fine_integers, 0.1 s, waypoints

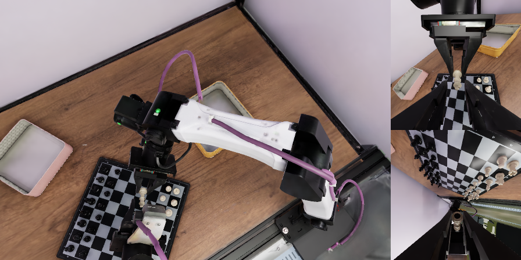R 272 49 152, -36 61 -71, -57 -74 -35, 18. L 239 71 168, 80 -39 -45, -56 -75 -36, 29. Camera 152 -9 750, 29 -19 -94, -52 -86 2
27227,4938,15191,-24054,6395,7354,1832,23855,7096,16790,24138,-11065,16369,2902

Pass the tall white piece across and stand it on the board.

27228,4938,15187,-24127,6370,7373,1250,24151,6577,16937,23792,-11376,16473,3000
